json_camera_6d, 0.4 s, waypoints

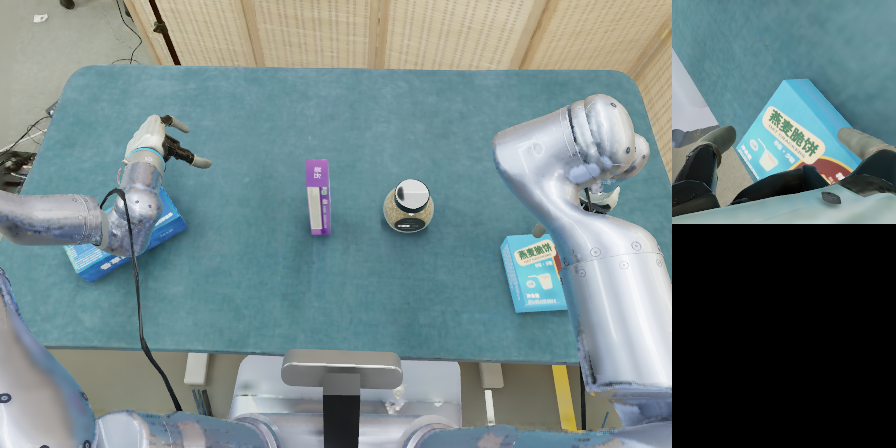R 379 4 837, -52 62 58, 59 -24 77, 83, tips 2 84 126, -9 153 135, -17 81 89, -32 82 77, -48 76 69. L -273 -147 889, 70 -12 70, -56 -70 44, 89, tips 15 75 133, 27 154 141, 39 79 103, 47 79 80, 66 76 77. Camera 849, -1 -46 -89
{"right": {"position": [0.379, 0.004, 0.837], "rotation": [-0.619, -0.747, 0.242, 0.587, -0.236, 0.774], "gripper": 0.083, "thumb": [0.002, 0.084, 0.126], "index": [-0.009, 0.153, 0.135], "middle": [-0.017, 0.081, 0.089], "ring": [-0.032, 0.082, 0.077], "little": [-0.048, 0.076, 0.069]}, "left": {"position": [-0.273, -0.147, 0.889], "rotation": [-0.436, 0.700, 0.565, -0.560, -0.703, 0.439], "gripper": 0.089, "thumb": [0.015, 0.075, 0.133], "index": [0.027, 0.154, 0.141], "middle": [0.039, 0.079, 0.103], "ring": [0.047, 0.079, 0.080], "little": [0.066, 0.076, 0.077]}}

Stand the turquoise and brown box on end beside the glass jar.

{"right": {"position": [0.378, 0.036, 0.861], "rotation": [-0.617, -0.748, 0.246, 0.586, -0.228, 0.777], "gripper": 0.090, "thumb": [0.002, 0.084, 0.126], "index": [-0.009, 0.153, 0.135], "middle": [-0.017, 0.081, 0.089], "ring": [-0.032, 0.082, 0.077], "little": [-0.048, 0.076, 0.069]}, "left": {"position": [-0.274, -0.147, 0.890], "rotation": [-0.437, 0.700, 0.565, -0.559, -0.703, 0.439], "gripper": 0.096, "thumb": [0.014, 0.077, 0.132], "index": [0.027, 0.154, 0.141], "middle": [0.039, 0.079, 0.103], "ring": [0.047, 0.079, 0.080], "little": [0.066, 0.076, 0.077]}}
